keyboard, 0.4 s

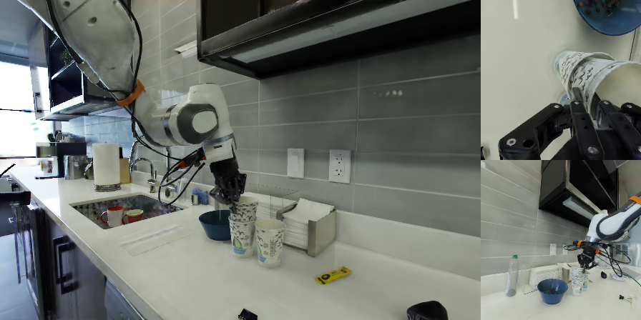R -16 195 666, 20 95 22, 63 -30 71, 10. Camera 348, 0 8 100, 100 0 0

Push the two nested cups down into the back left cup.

> d1 f9 z3
